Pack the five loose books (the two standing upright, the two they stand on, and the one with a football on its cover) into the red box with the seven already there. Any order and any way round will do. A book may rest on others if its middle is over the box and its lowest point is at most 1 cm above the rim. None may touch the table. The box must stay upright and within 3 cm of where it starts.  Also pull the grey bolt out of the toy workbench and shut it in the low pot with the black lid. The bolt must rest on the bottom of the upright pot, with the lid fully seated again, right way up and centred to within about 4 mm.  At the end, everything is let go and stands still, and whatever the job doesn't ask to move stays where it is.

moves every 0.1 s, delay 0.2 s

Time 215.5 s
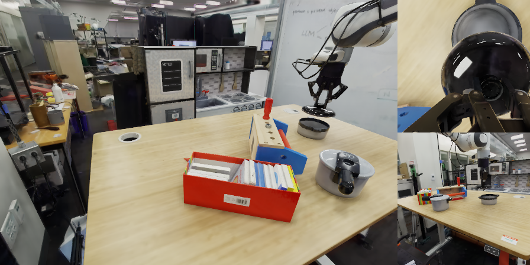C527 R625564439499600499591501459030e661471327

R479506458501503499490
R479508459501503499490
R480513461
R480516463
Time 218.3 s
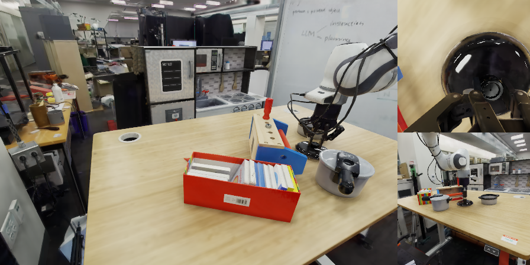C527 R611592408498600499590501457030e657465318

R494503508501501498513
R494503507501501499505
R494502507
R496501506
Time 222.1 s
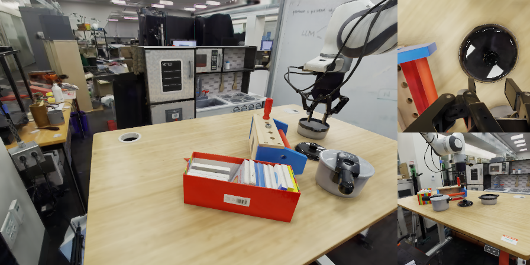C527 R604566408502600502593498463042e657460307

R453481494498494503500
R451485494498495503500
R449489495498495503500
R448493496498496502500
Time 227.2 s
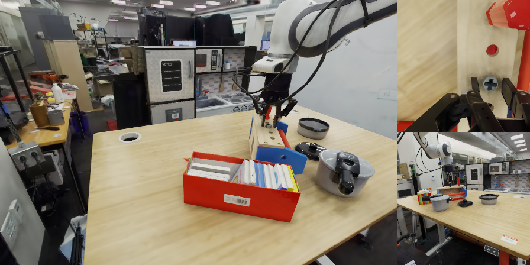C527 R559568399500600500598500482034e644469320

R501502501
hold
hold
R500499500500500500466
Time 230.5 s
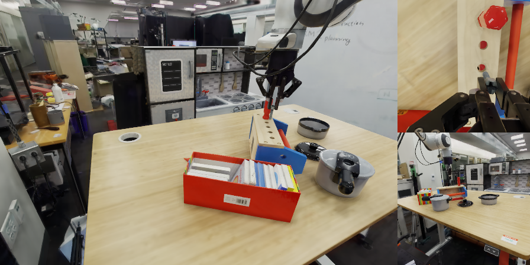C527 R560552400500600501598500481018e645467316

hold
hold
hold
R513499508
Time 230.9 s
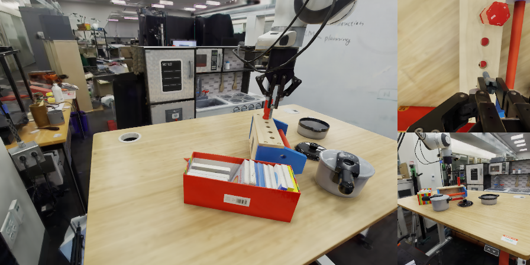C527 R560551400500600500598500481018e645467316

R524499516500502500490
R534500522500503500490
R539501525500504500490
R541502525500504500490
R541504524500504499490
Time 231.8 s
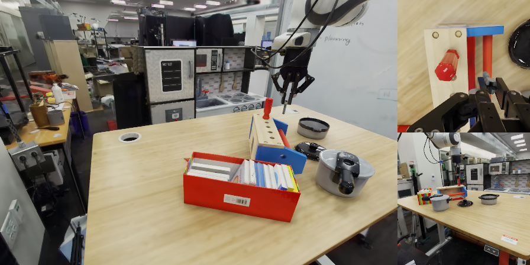C527 R577552413500600499597500476018e650467319

R538509523501504500490
R538511524501504500490
R536512525501504500490
R535514526501504501490
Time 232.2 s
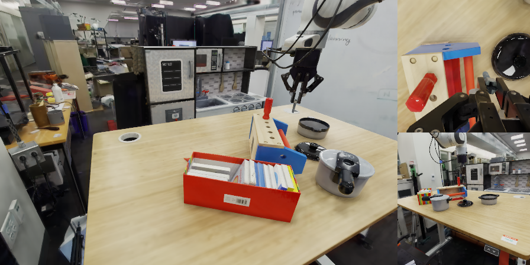C527 R589553420500600499596499472018e653467320

R533515527501504501490
R532516529502504501490
R532516530502504501490
R531516532502504501490
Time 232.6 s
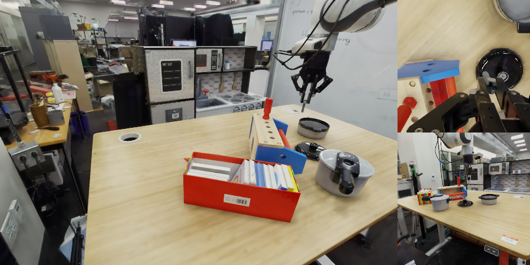C527 R602555426501600498595499468018e656468322

R531516533502504501490
R531516534502503501490
R531517534502503501490
R531517534502503501490
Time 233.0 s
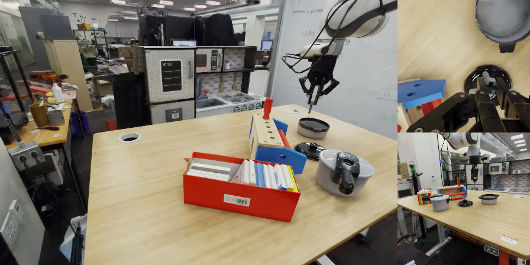C527 R613558433501600499593499463018e658469325

R520514527502503500490
R517514526
R515514524502502500490
R515514524
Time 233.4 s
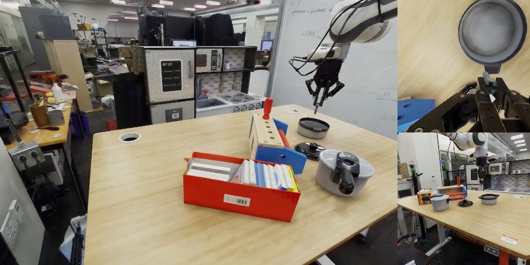C527 R623561440500600498592499460018e661472329

R513512521
R511513519502501500490
R509513517
R507513516502501499490
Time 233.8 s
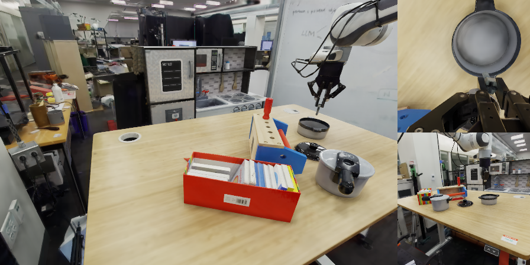C527 R627564443500600498591500459018e662474331

R506513515
R506513515
R506512515502501499490
R507512515503501499490
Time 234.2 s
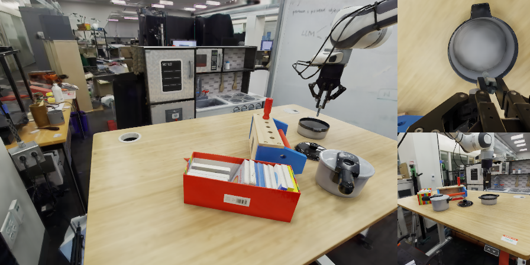C527 R629566445499600498591500458018e662475333

R507511515503501499490
R505510513
R503508511
R502507510
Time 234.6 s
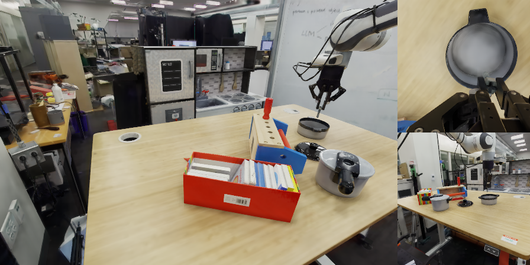C527 R631568447499600498590500457018e663476334

R501506510
R501506510
R501506508
R501504506
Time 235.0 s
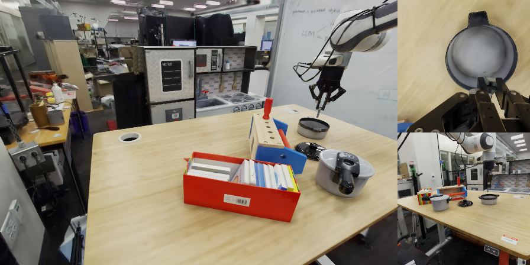C527 R631568448499600499590501456018e663477335

R500502503
hold
hold
hold
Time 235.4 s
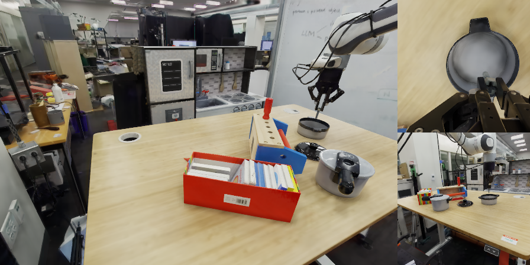C527 R632570449500600500590500457018e663478335

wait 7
R501511498
R501523498
R501532499
R500536499
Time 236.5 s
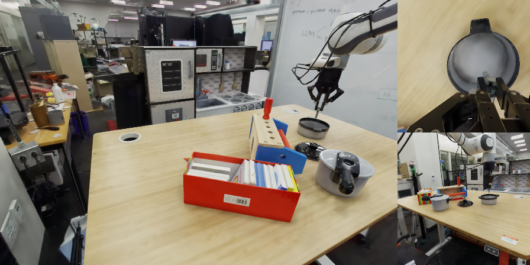C527 R632570450500600500590500457018e662478336

R500533500
R500527500
R500521500
R500516499
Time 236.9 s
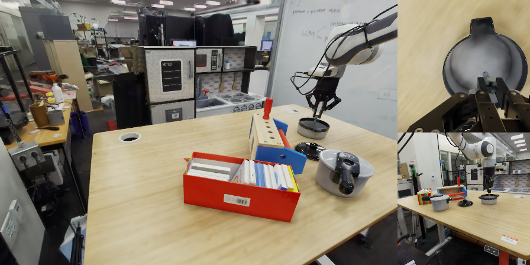C527 R632579449500600500590500457018e662480338

R500514499
R500511499
R500512499
R499512499
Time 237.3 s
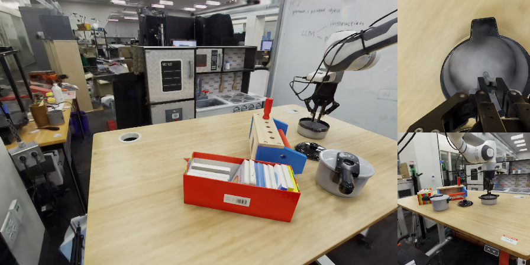C527 R632584449500600500590500457018e663481339

R499513499
R499511499
R500508499
R500505500500501500522
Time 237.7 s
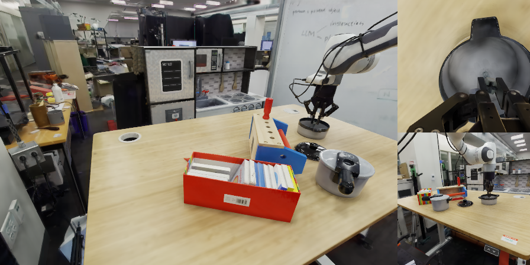C527 R632586449500600500590500457018e663482339

R500504500500501500522
R500503500500501500522
R499503500500501500513
R499503500500501500505
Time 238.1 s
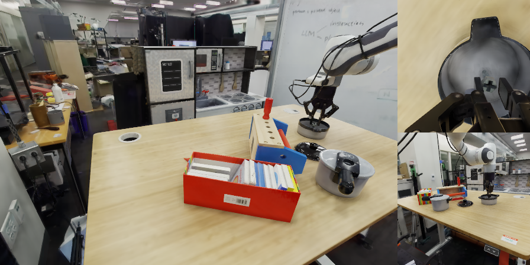C527 R632587449500600500590500457031e663482340

R499502500
hold
hold
hold
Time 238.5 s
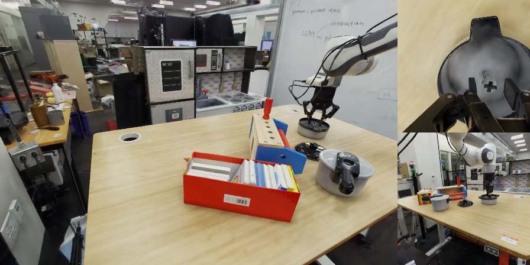C527 R632587449500600499590500456040e663482340

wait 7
R500494499
R500488499
R500477499
R500466499
R496462489
R491462478
R484473465498500500518
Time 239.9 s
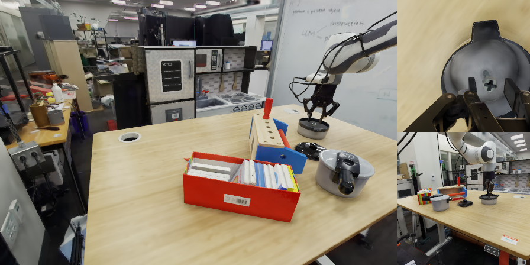C527 R632583450500600501590500456040e662481339

R480484454498500500518
R479495446497500501515
R479500445498500501506
R480503446
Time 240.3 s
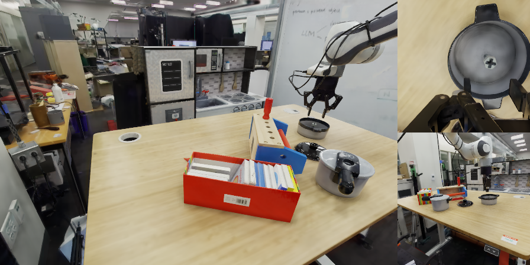C527 R627576445501600501590499457055e661476334

R481504447
R481504448
R482504448
R488501461
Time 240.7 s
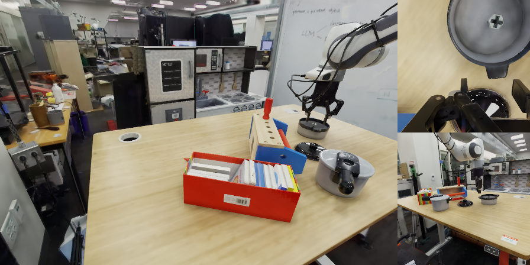C527 R621579432502600500590499457058e660470327

R489500463
R489499467
R488500468
R490498475
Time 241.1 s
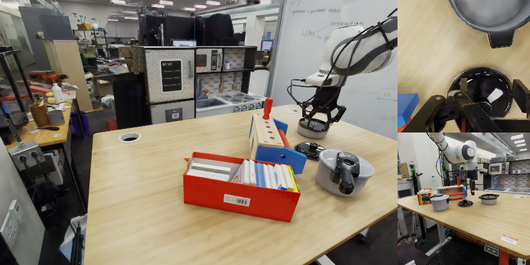C527 R617581421502600500590498457058e659467321

R491497477
R492496480
R493496481
R493496482
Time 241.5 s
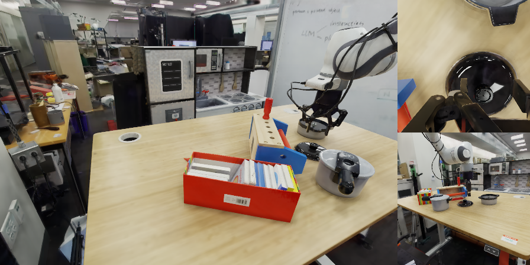C527 R614583416502600500590498457058e658465318

R493496483
R493495484
R492495484
R493495485
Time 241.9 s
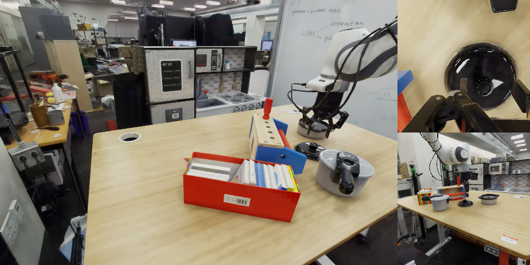C527 R613583412502600500590498457058e658464316

R494495488
R495495491
R496494493
R496494494
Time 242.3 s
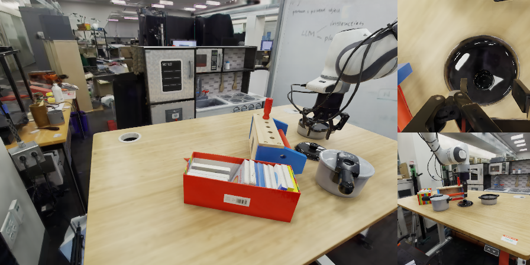C527 R612583410502600500590498457058e658463314

R496494494
R496494494
R497495494
R499496496
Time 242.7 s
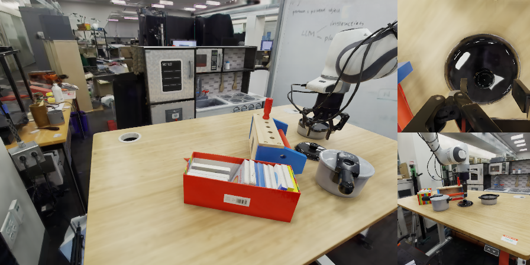C527 R611583409501600500590499457058e658463314

R501498498
hold
R502501501
R501501501
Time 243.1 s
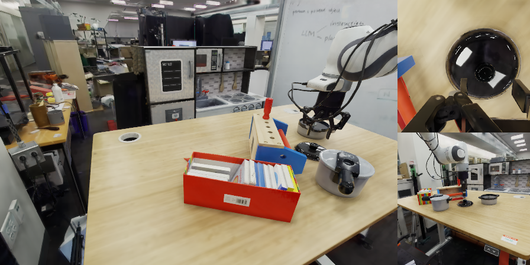C527 R611582408500600500590500456058e658462312

hold
hold
hold
hold
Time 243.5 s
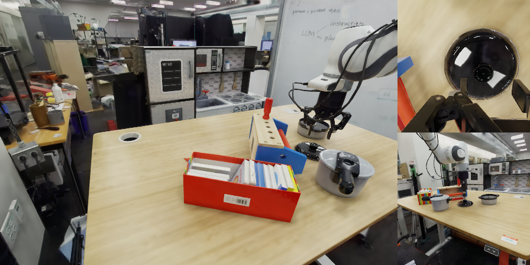C527 R611582408500600500590500456058e658462312

hold
hold
hold
R499510502
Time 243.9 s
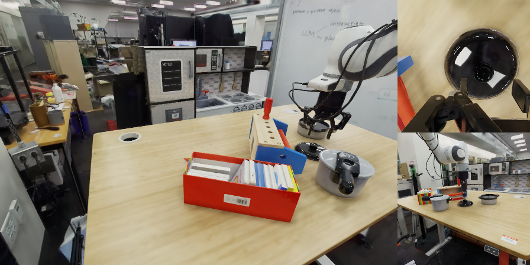C527 R611582408500600500590500456058e658462312

R499517502
R499522501
R500524501
R501522502
R502518503
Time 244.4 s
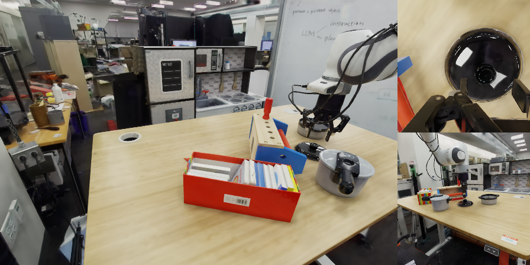C527 R610585408499600500590501457058e658463313

R503515503
R503511504
R504511504
R504511504
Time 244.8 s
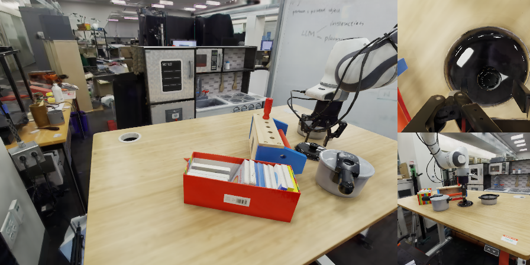C527 R610590407498600499590501457058e658464316

R504512503
R504510503501500498488
R504508503501501498488
R505506504501501497491
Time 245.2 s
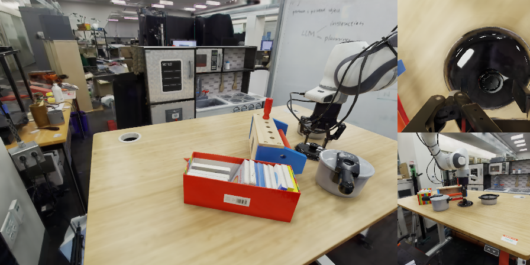C527 R610592407498600499590502457057e658464317

R505504503
R505504503
R504504503
R503504503
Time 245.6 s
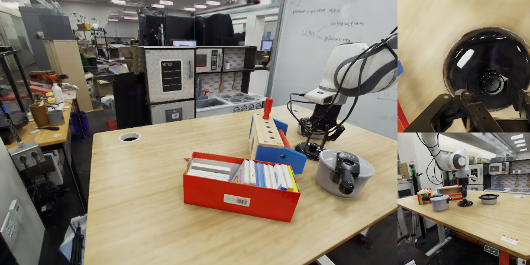C527 R610592408498600499590502457046e658465318

R501503502
R499501502
R498500501
R498499501500500500460
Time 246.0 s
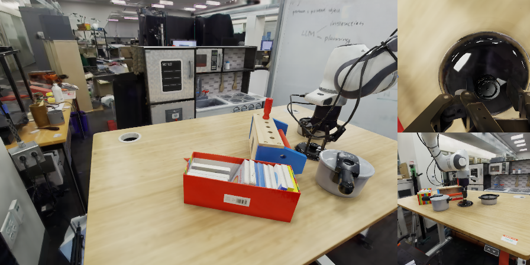C527 R611593408500600500590500457046e658465318

R498499502500500500460
R499499502500500500460
R500499502500500500467
R500499501500500500470
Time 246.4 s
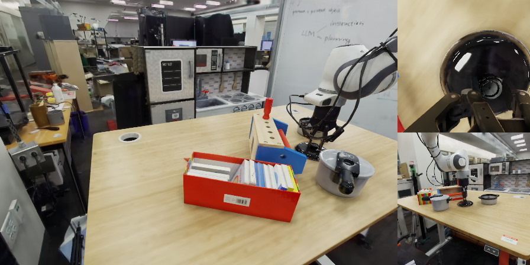C527 R611593408500600500590500456032e658465318

R500500500500500500471
R500500500500500500470
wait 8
R500497500
R500494500
R500489500
R500485499
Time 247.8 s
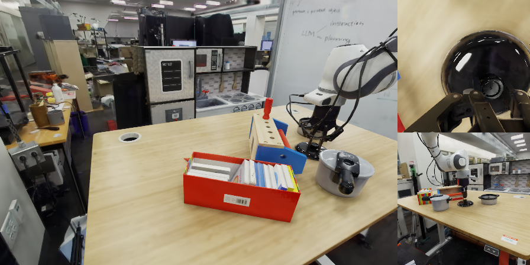C527 R611593409500600500590500456030e658465318

R501477497
R502469494
R503460496
R503454497
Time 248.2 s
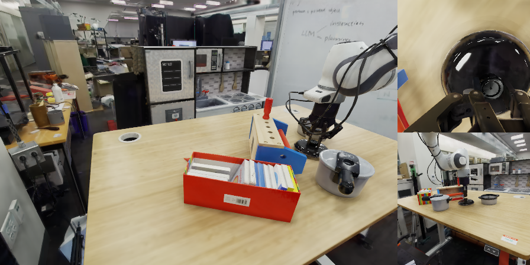C527 R610591410500600502590500456030e658465317

R505454503
R508457509497499502490
R511464516497498502490
R514470522497498502490
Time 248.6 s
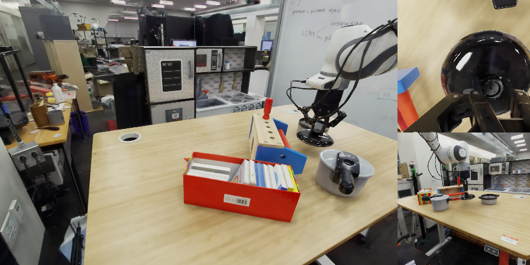C527 R611579413502600502589499455030e658463314

R515476527497497502490
R514482531497497503490
R513488534497497503490
R513492536496497503490
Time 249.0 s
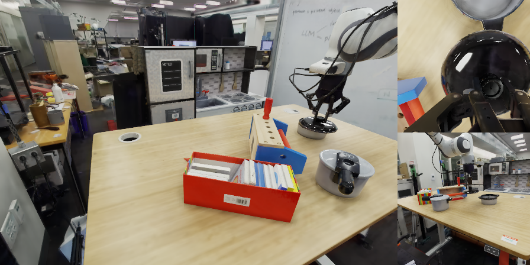C527 R616569420502600503589499454030e659463314

R514495538496497502490
R514497539497497502490
R510499529497497501490
R509502526497497501490
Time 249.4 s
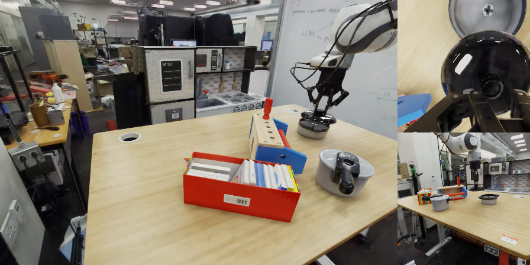C527 R621566431501600502589500454030e660466320

R508502523497497501490
R508502522498497501490
R507501517498496501490
R506503514498496501490
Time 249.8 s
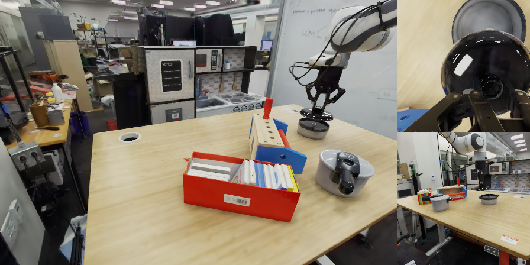C527 R623567439501600502589500454030e661471327

R505505511498496501490
R505505509498497501490
R505505508498497501490
R505505507498497501490
